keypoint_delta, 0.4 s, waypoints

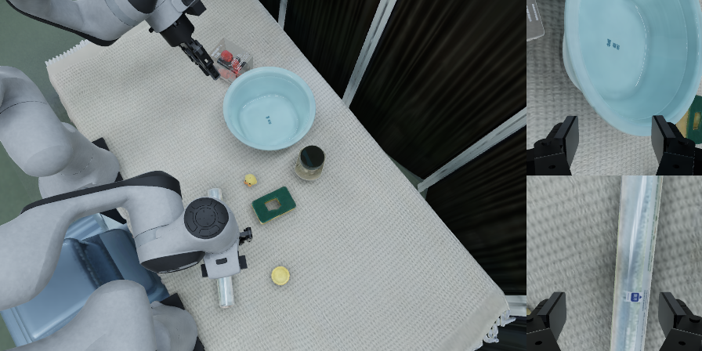R -87 927 110, 1 100 -1, -98 0 -21, 62. L -134 862 548, 53 75 -40, 45 -65 -61, 50. Camera 1039, 1 96 29, 100 -1 0

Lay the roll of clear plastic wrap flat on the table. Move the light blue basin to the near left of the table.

R475545510495501497503500507 L501553499543479546526485497
